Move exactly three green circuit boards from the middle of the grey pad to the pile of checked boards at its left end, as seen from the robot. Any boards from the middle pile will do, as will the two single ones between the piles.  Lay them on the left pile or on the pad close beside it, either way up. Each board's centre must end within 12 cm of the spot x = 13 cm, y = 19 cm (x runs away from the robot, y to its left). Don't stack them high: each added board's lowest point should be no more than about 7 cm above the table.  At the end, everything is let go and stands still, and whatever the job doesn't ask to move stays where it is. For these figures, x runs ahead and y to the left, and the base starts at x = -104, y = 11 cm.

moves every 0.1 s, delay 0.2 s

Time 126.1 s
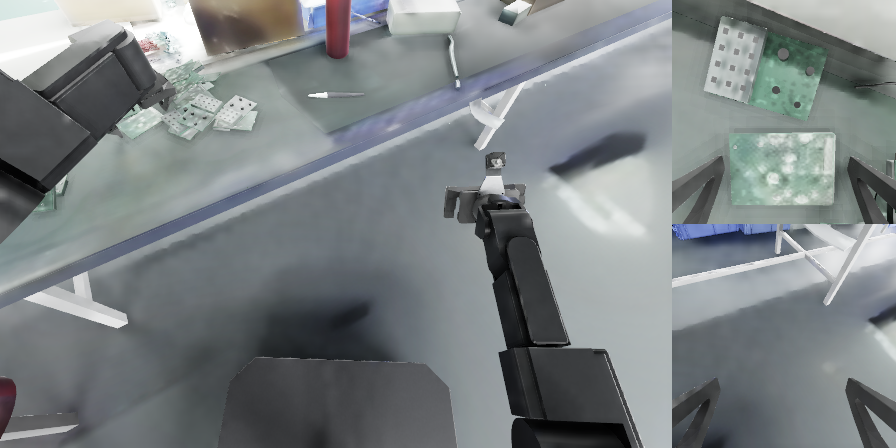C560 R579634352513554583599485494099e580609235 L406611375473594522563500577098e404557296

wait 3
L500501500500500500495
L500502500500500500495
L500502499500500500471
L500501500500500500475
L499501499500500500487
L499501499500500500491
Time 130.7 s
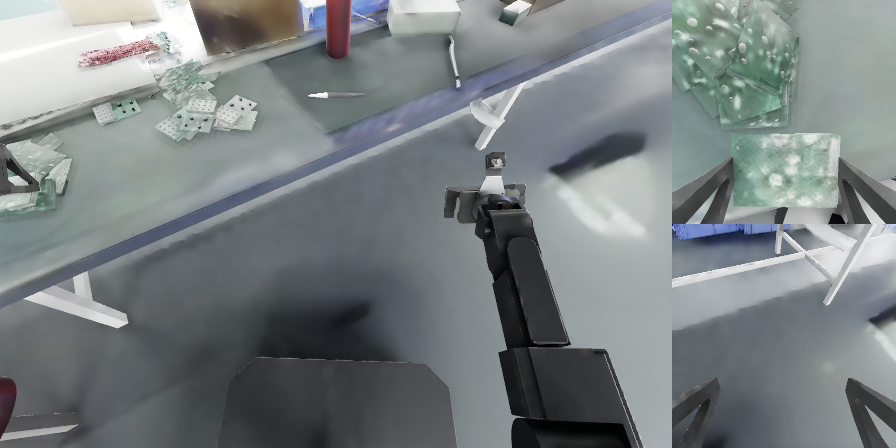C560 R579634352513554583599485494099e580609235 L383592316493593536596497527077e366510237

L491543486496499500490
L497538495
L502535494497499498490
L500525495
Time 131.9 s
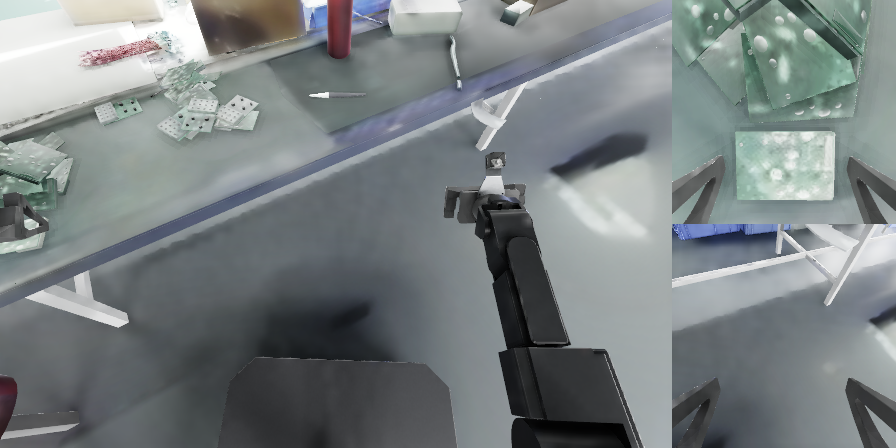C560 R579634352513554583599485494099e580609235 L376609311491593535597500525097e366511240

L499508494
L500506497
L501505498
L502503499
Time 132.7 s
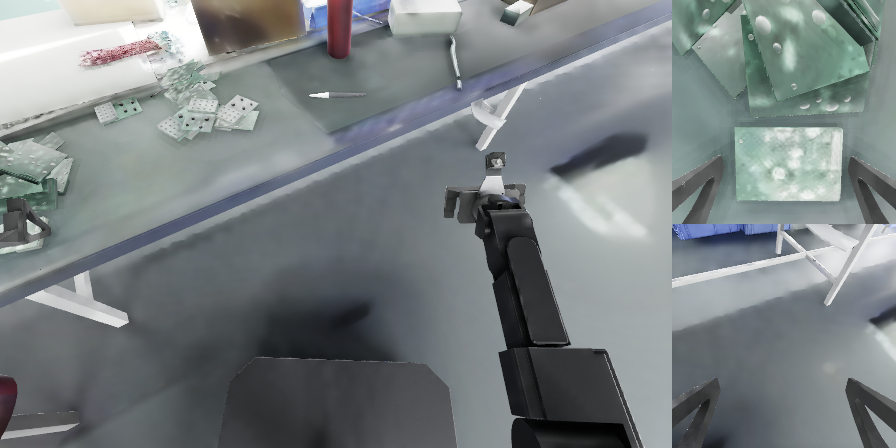C560 R579634352513554583599485494099e580609235 L376611309491594533597500525098e366511240

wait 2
L500487500
L500475500
L503454506501502501500
L507438514502503502500
L526445537505505501500
L542464550505507500500
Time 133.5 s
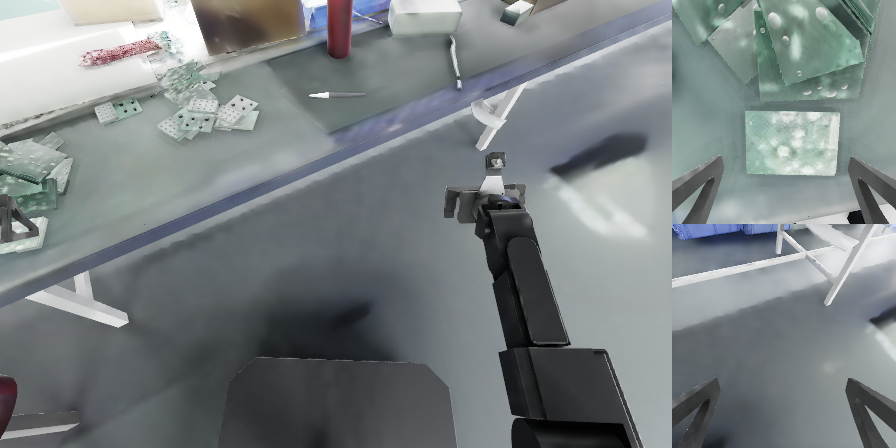C560 R579634352513554583599485494099e580609235 L376603307492596528596501526099e367509239

L560486560506509495471
L563494560506510494471
L553490562506508496483
L544489561504507499500
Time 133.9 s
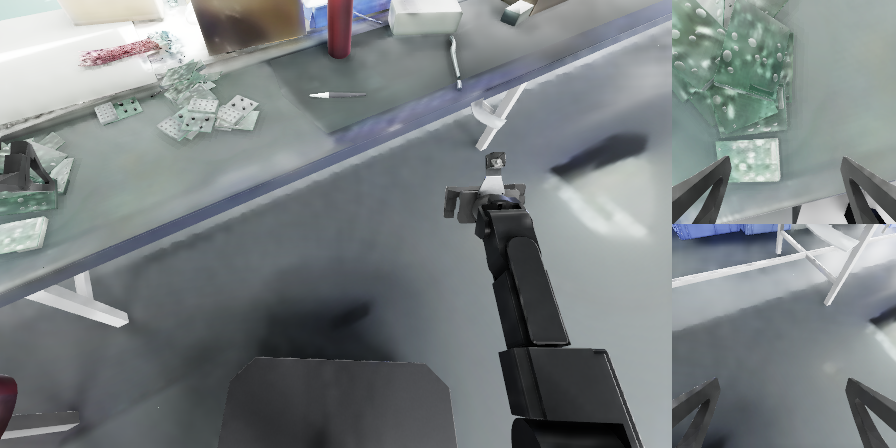C560 R579634352513554583599485494099e580609235 L391594323493595529598502517078e367524242

L540493560503506500500
L541495559503507499500
L539495559502507499500
L536493559502506500500
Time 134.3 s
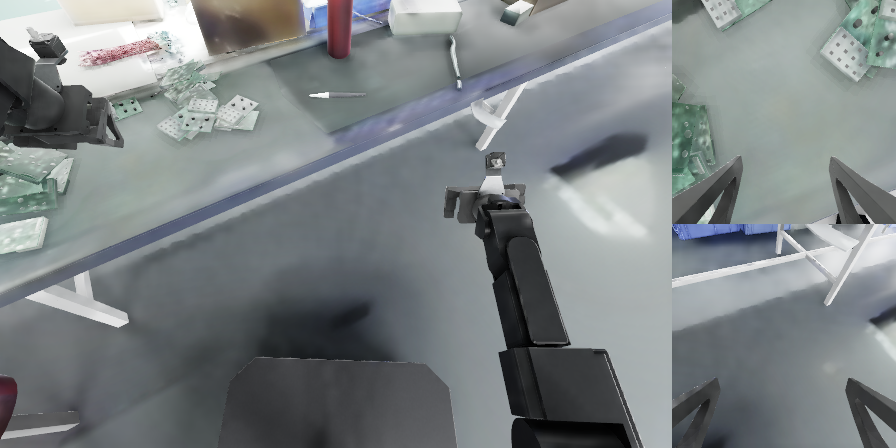C560 R579634352513554583599485494099e580609235 L411593344498595533600500506068e375545262

L536493559502505500500
L536494557501505501500e534492554
L526502547501504501500e528489543
L517508538501503501500
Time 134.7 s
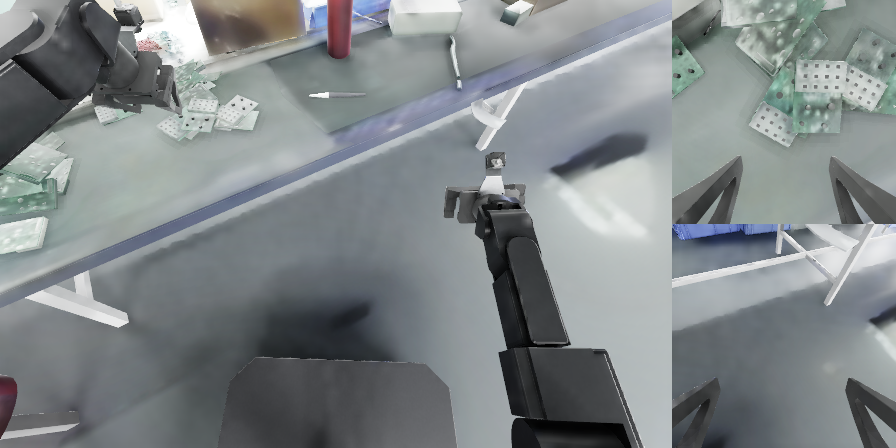C560 R579634352513554583599485494099e580609234 L429593365503594533600499495068e388552282

L505518520
L500519510
L497508504
L495503501
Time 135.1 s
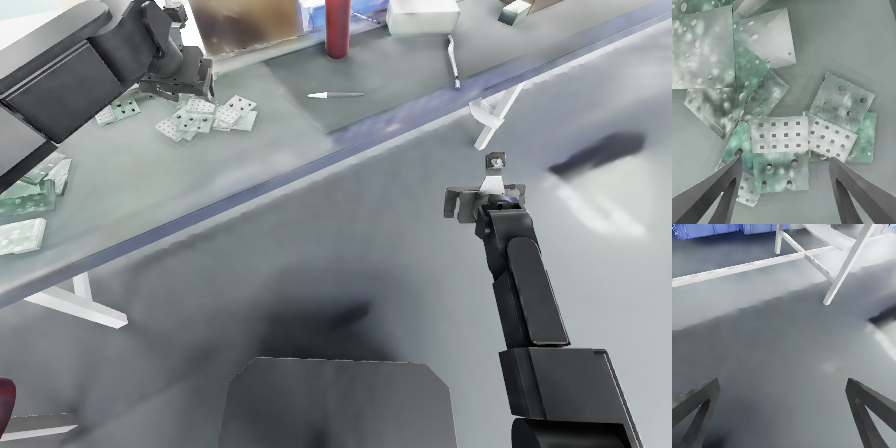C560 R579634352513554583599485494099e580609235 L438598377504594534600499491068e397551293

L498501500
hold
hold
L498502501501500503500
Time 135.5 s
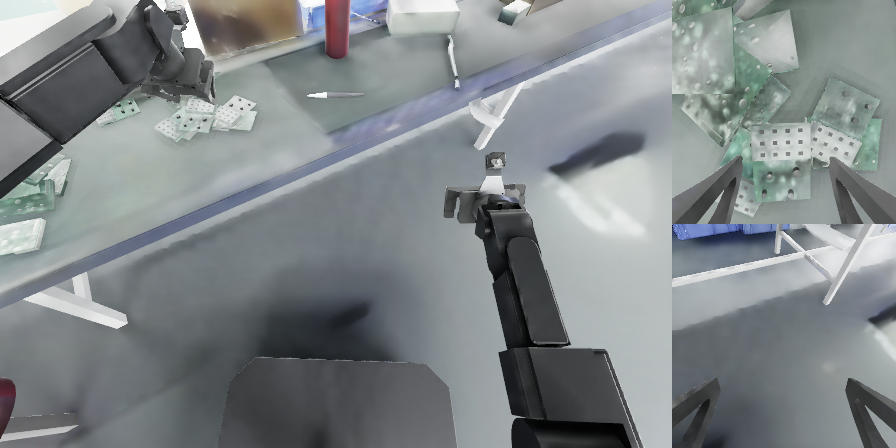C560 R579634352513554583599485494099e580609235 L437600378504594534600499491068e398551293

L498503501501499505500
L499506501500499506500
L501506501500499506500
L501508501500499504500
L500508502e502496503
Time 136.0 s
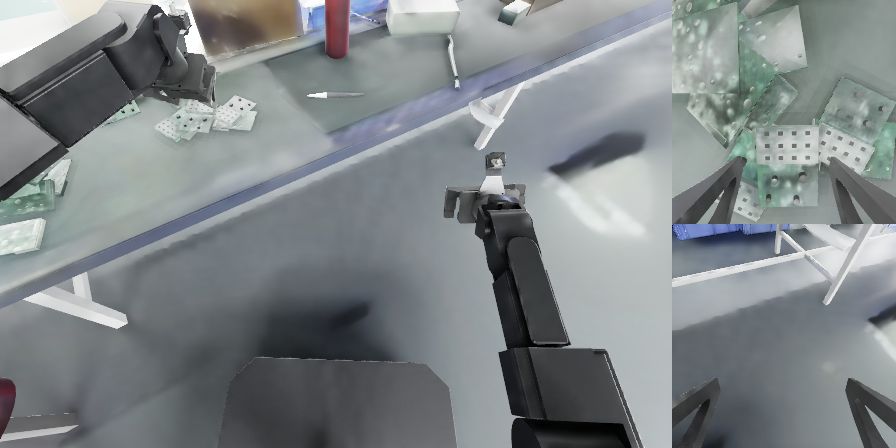C560 R579634352513554583599485494099e580609235 L436601378498594535600504493068e398552294

L498509501e500496502
L497506500
L496501501
L495500501
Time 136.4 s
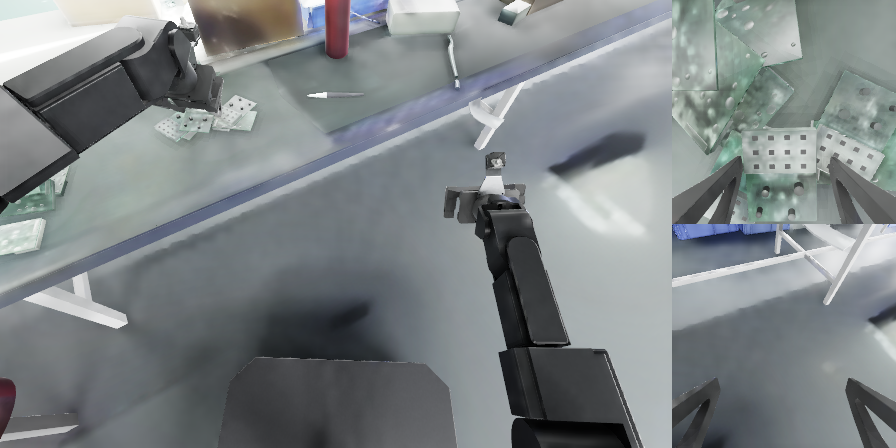C560 R579634352513555583599485494099e580609235 L437606378496594535599507493068e400552295

L496499501
L496499501
L495499501
L496499501
L496499501
L497500501
L498500501
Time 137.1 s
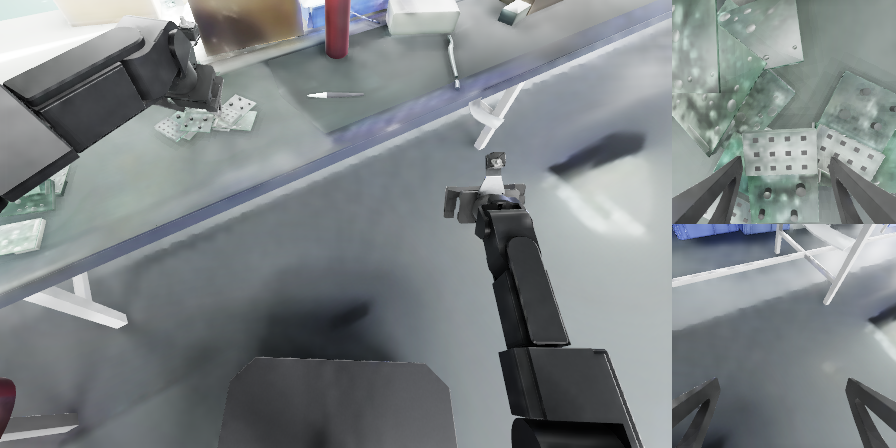C560 R579634352513555583599485494099e580609235 L437606378495594535599508493068e400552295

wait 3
L500499500
L499498500
L500498500500500500476
L501499500500500500476
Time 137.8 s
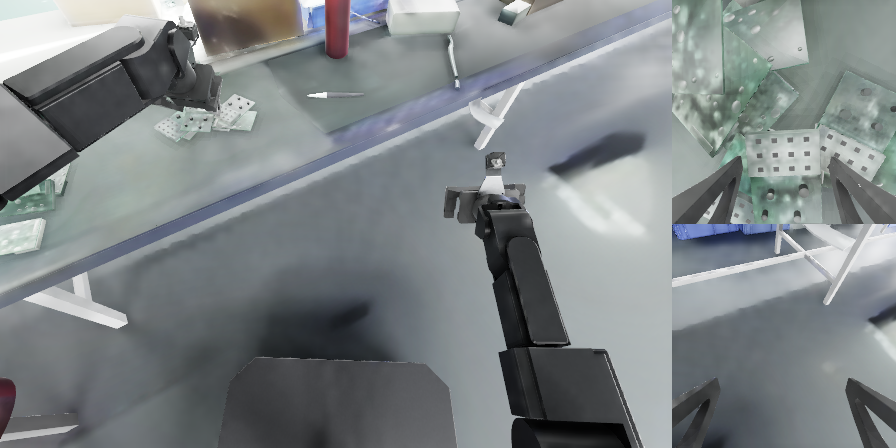C560 R579634352513555583599485494099e580609235 L436606378495594535599508493068e400552295

L501499500500500500487
L501499500500500500492
L500499500500500500492
L500499500500500500492
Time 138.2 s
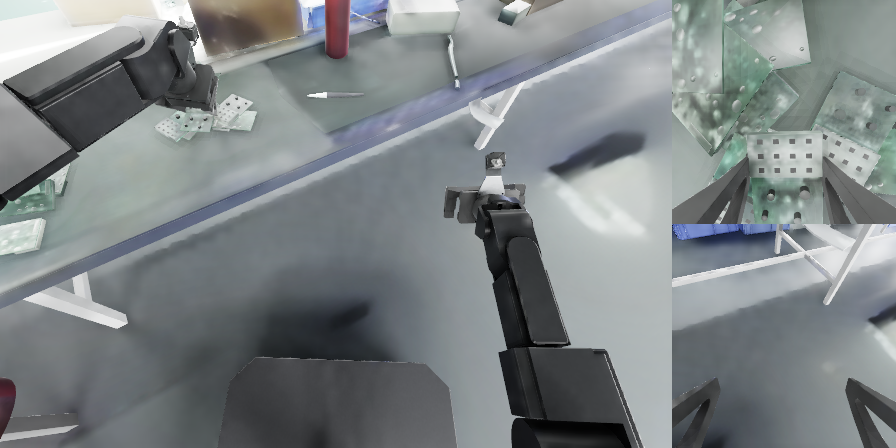C560 R579634352513555583599485494099e580609235 L436606378494594535599508494054e400551295

L501490499
L501480498
L496469494
L491459491504502500490
L489464490504501500490
L492473491504501499490e483481489
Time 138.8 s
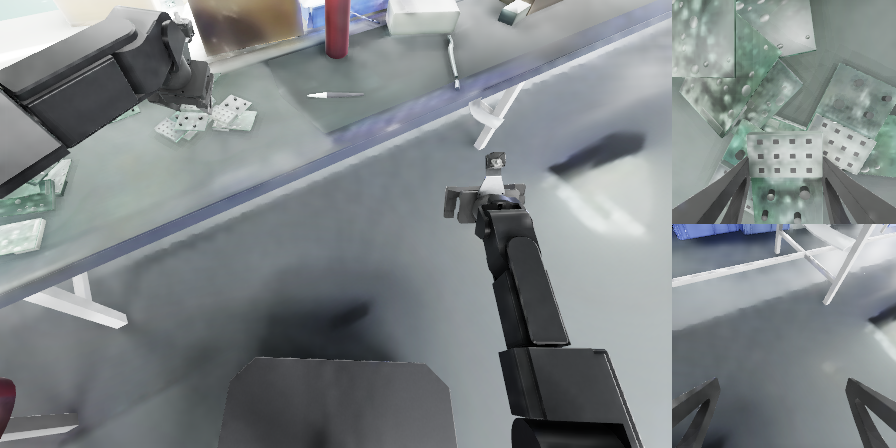C560 R579634352513555583599485494099e580609235 L434602375493595531599509494054e398549295

L500483496503502498490e491486495
L500486501503502501490
L503491503
L504492502
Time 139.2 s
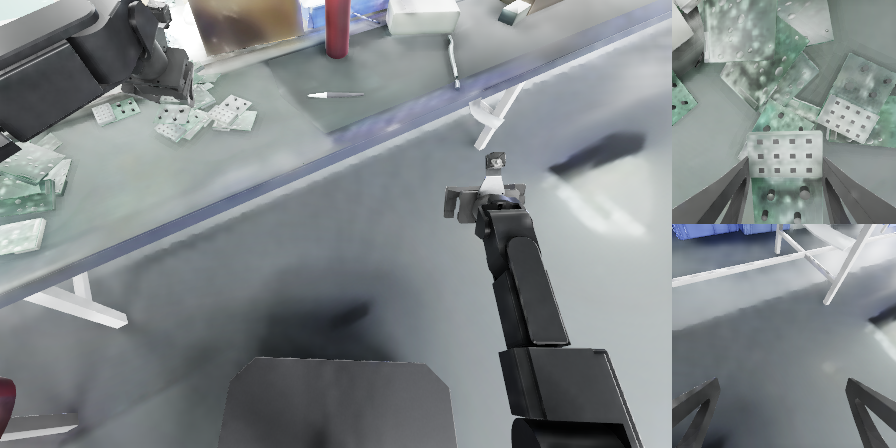C560 R579634352513555583599485494099e580609235 L431596371494594532600508495054e393544291

L504492502
L504492503
L503492503
L501494502
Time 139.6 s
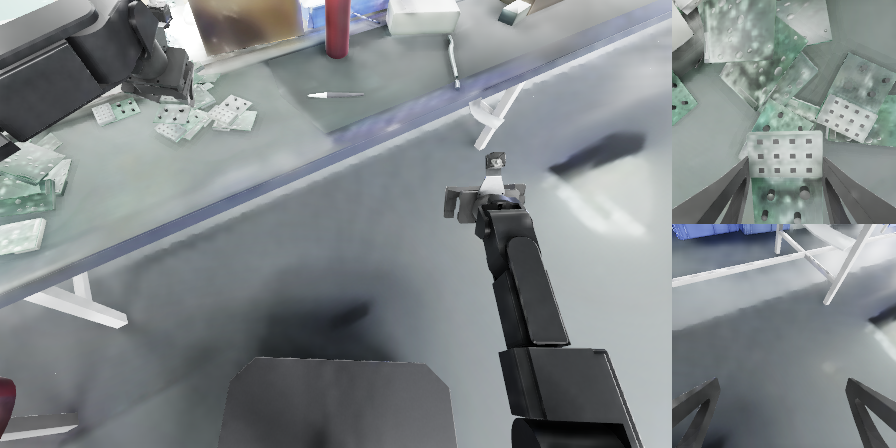C560 R579634352513555583599485494099e580609235 L431595371494594533599508494054e392544291

L501497501
hold
hold
L492499490500498499490
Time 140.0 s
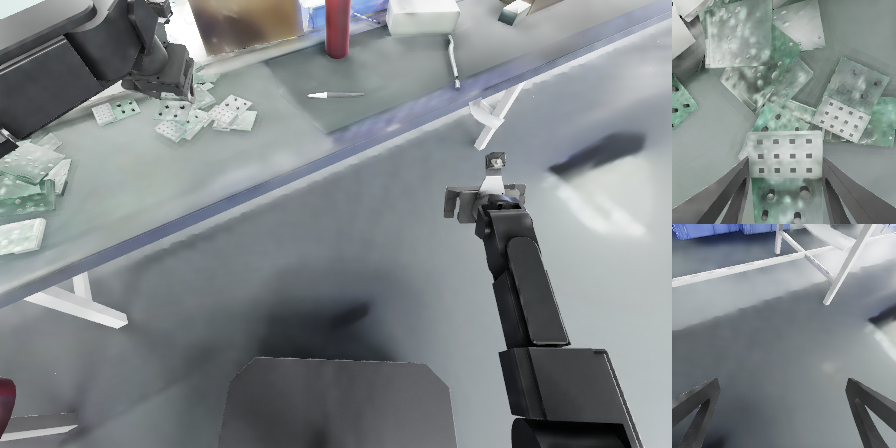C560 R579634352513555583599485494099e580609235 L432594372494594534599508494054e392543291

L485499480500497499490
L471501463499495499490
L464509449497493499490
L460510441497493499490
L462506441498494498490e469483447
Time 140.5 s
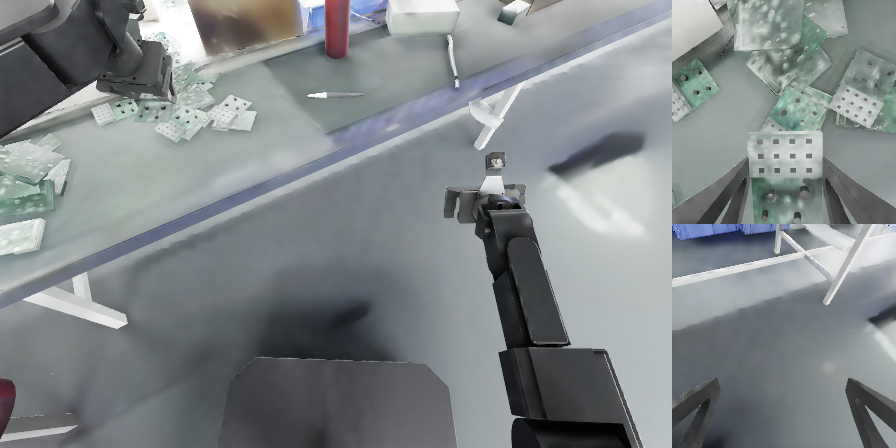C560 R579634352513555583599485494099e580609235 L424591364493593535600507500054e385541283

L462504441498494499490e472478445
L460503441497493500490
L461506441497493498490
L458505443498494499490
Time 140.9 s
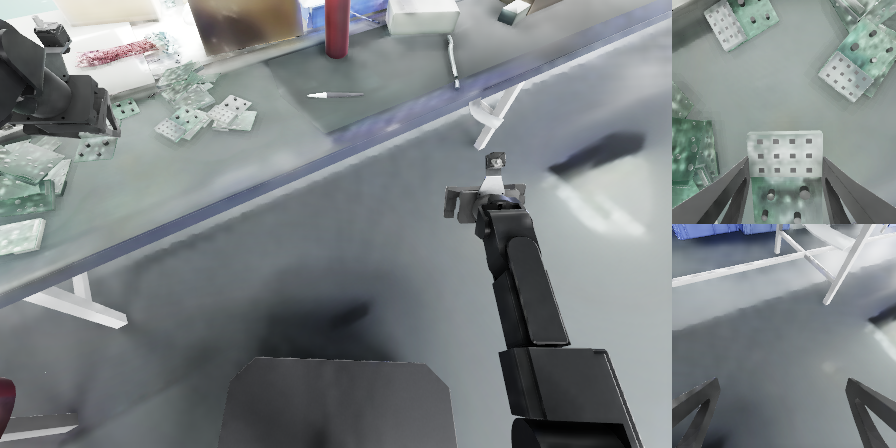C560 R579634352513555583599485494099e580609235 L406591344492594533599504511054e373534263

L453503443497494501490
L450503445496494501490
L456507452497495501490
L458513457497495502490
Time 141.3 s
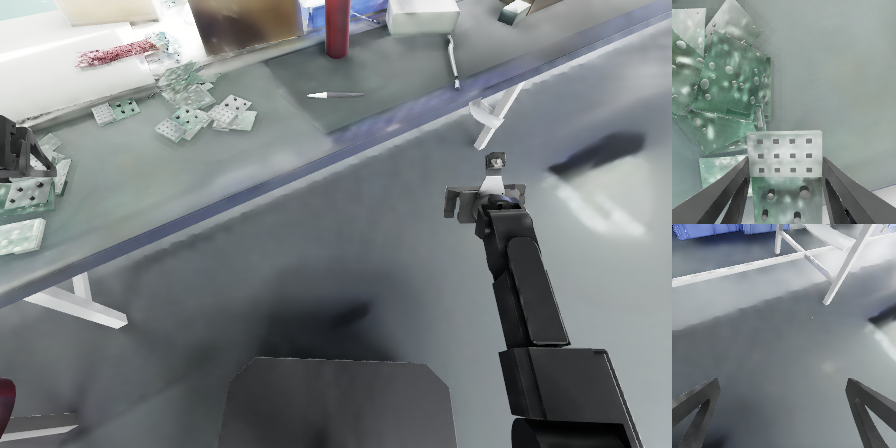C560 R579634352513555583599485494099e580609235 L389592324493594532598501519054e367519243

L473528467495497500490
L480538477495497501490
L491538487496498500490
L499538490495499499490
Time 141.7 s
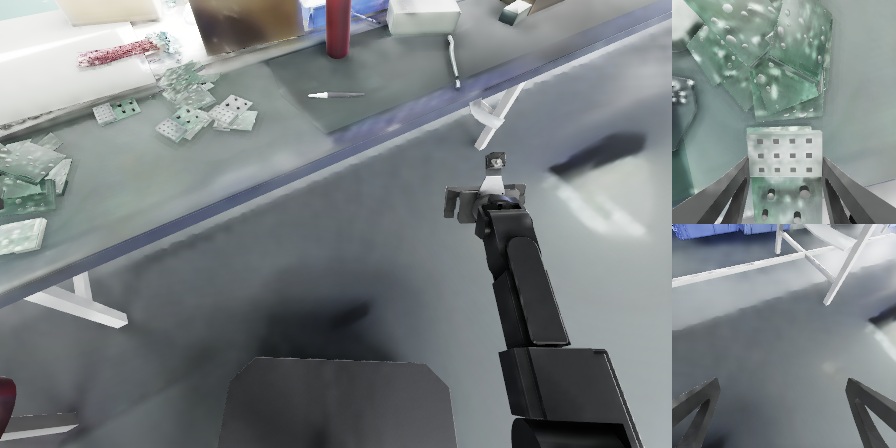C560 R579634352513555583599485494099e580609235 L376595312491594533597502523054e367506235

L501529494496499499490
L499523493497499499490
L497518494
L497518492497499500490
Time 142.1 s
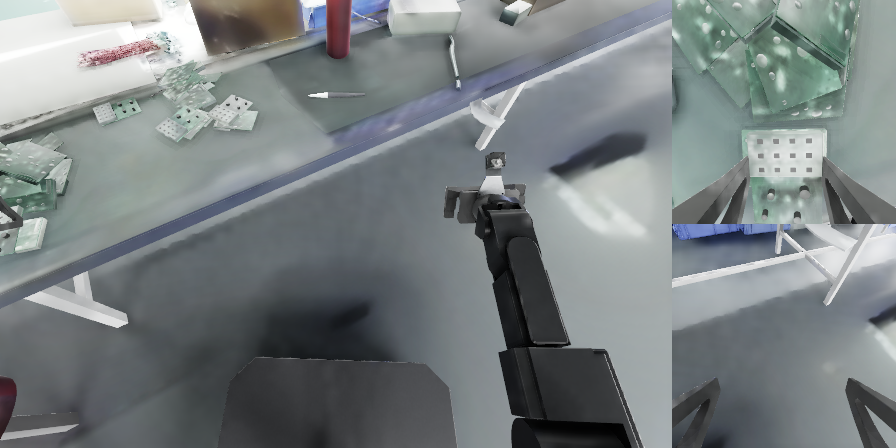C560 R579634352513555583599485494099e580609235 L376604311491595531597501524054e366510238

L500516493497500500527
L500513492496500500527
L499511493497500500519
L500510494
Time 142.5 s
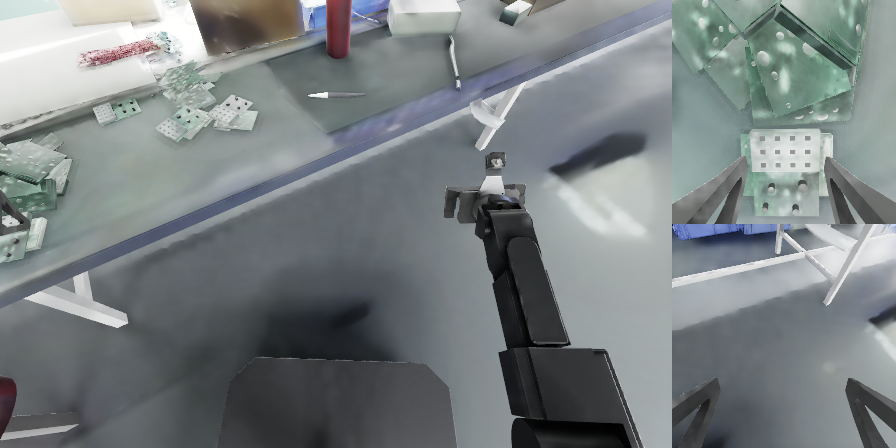C560 R579634352513555583599485494099e580609235 L375607311491595531597501524068e366511239

L500510493
L500510493497499500500
L500508495
L500504498
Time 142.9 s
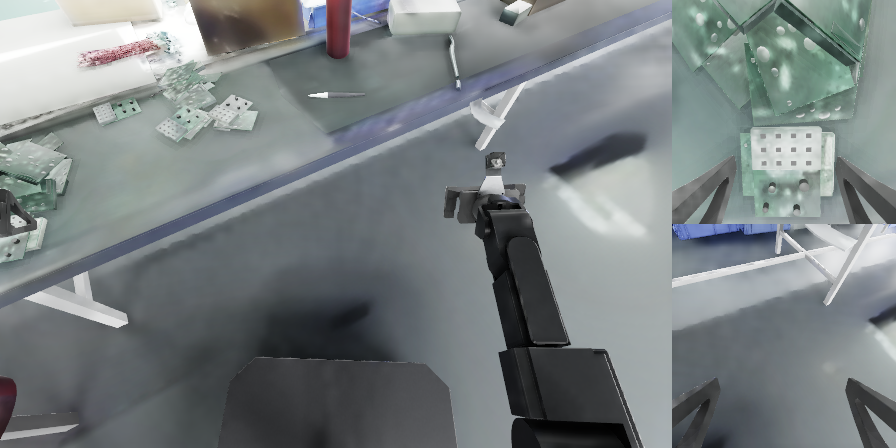C560 R579634352513555583599485494099e580609235 L375607311491595531597501524079e366512239

L499502498
L499502498
L499502498
L499502498
L499501498
L499501498
L499501498
hold
L499501498
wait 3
L500489499
L500478499
L509461509501504500500
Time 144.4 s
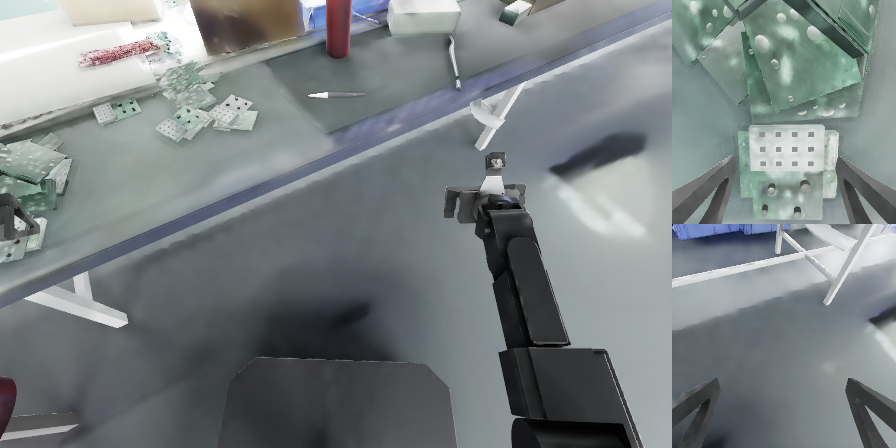C560 R579634352513555583599485494099e580609235 L375609310491595529597502525079e366512239

L518445523504507500500
L536452547508512499500
L547468556508516498500
L559486561507518494491
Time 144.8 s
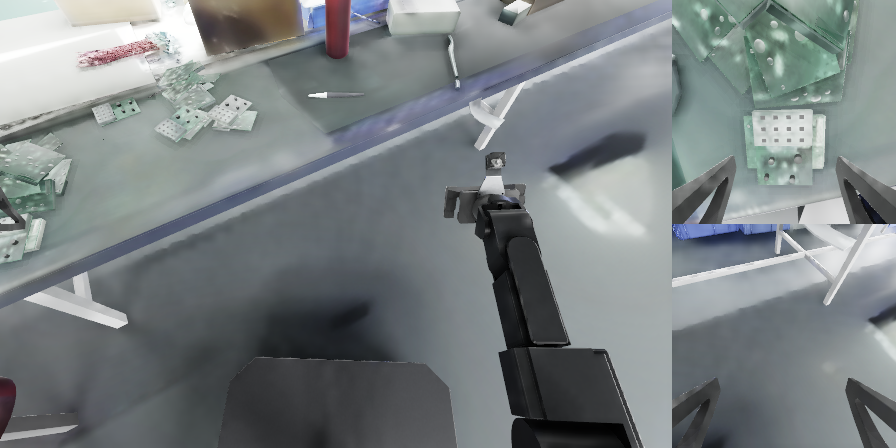C560 R579634352513555583599485494099e580609235 L377599310490597523598506521079e367511239

L557488563507520495491
L545483565507519497494
L538482567507518497500
L535483568507519497500
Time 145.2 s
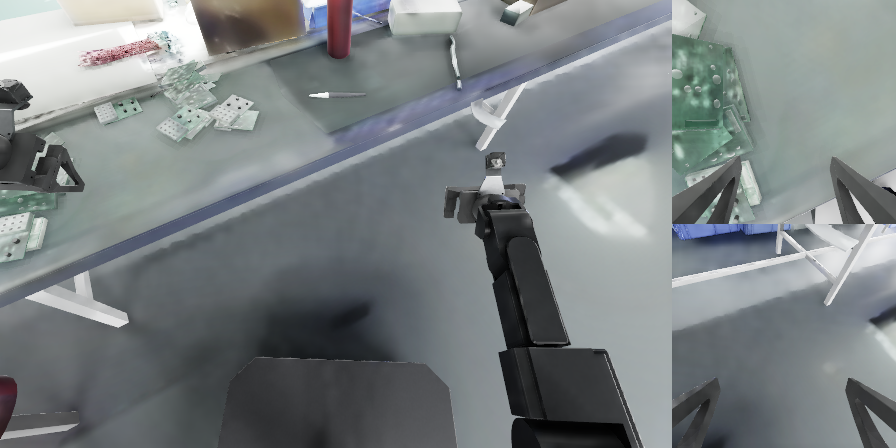C560 R579634352513555583599485494099e580609235 L398598328500597526600502493070e368526249

L533485566506519498500e520529548
L530487563505518498500e523523549
L531488562505517496500
L520493552505512498500
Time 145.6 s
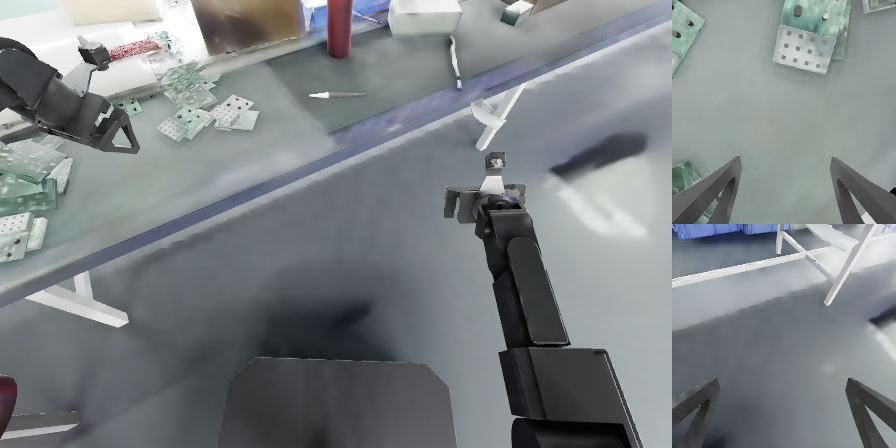C560 R579634352513555583599485494099e580609235 L414598349511596526593500463070e375539266

L511504539504507499500
L503511522502504500500
L500508514
L498496511503500500500
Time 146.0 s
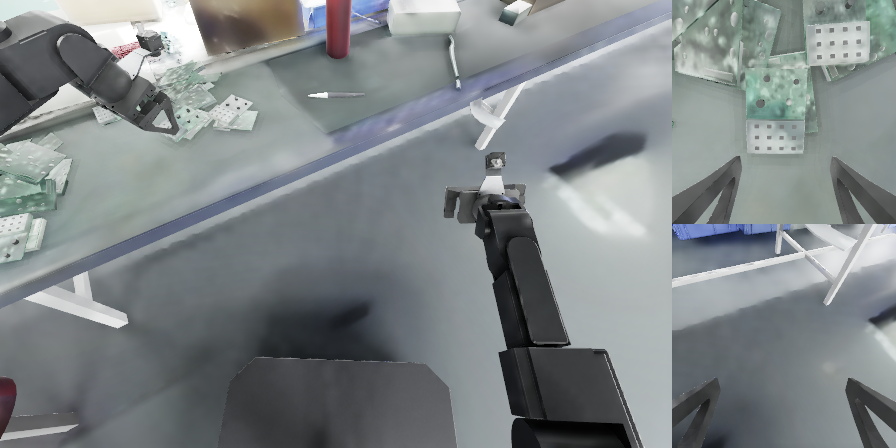C560 R579634352513555583599485494099e580609235 L424603364518595526584498446070e384546280

L500491508
L502488507503500499500
L503488507503501499500
L503487507504501499500
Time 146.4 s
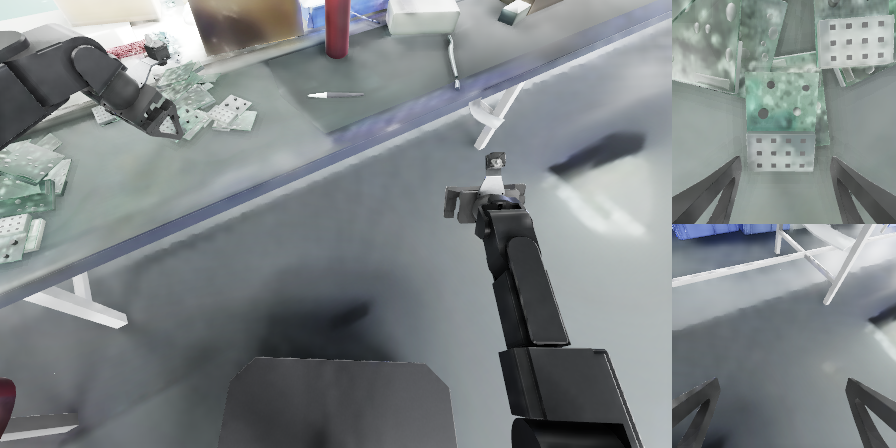C560 R579634352513555583599485494099e580609235 L423606365517595525585499447070e385547281

L503488507503500499500
L501489505
L501492504
L501496502
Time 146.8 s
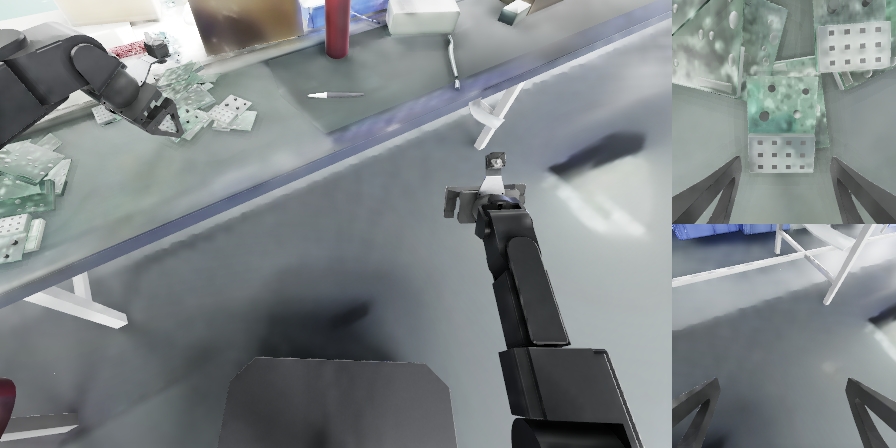C560 R579634352513555583599485494099e580609235 L423605366518595527585499447070e385547282

L501498501
L501498501
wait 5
L501504501502502502500
L502507502503503503500
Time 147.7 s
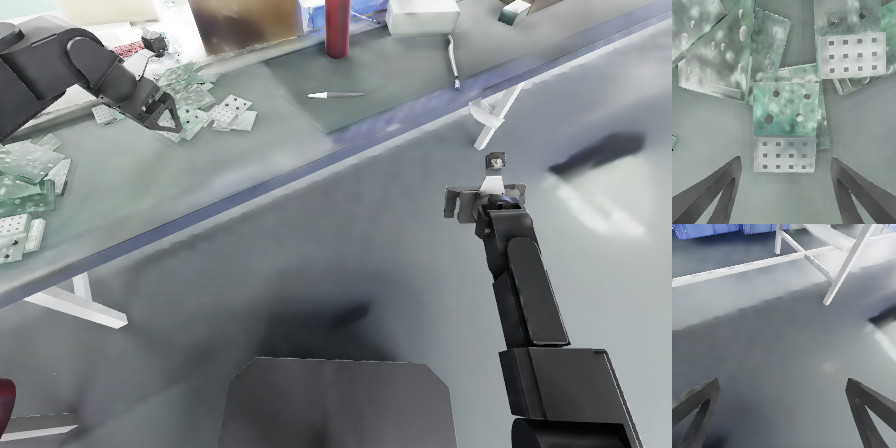C560 R579634352513555583599485494099e580609235 L423604367518594528585499447070e385546282

L502512499501502502500
L502517497
L500519495
L499520494
